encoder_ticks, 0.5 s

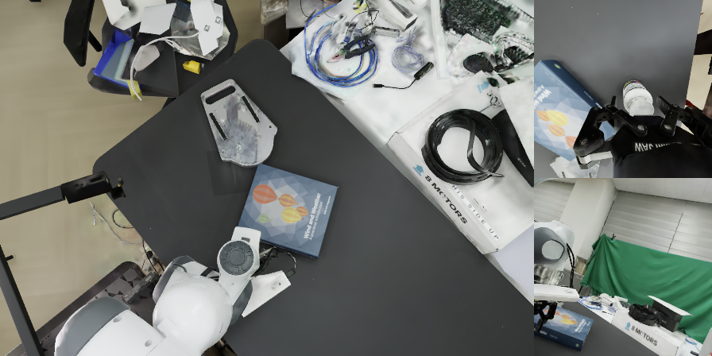R joints 3 19 7 -156 -14 174 -61, 377 86 55, 0 0 -100, -99 11 0, 89. Camera 352 -33 1354, 18 21 -96, 76 -65 0
2082,2261,2122,278,1888,4028,1356,89

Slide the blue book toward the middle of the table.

1983,2104,2276,277,2021,3872,1243,89
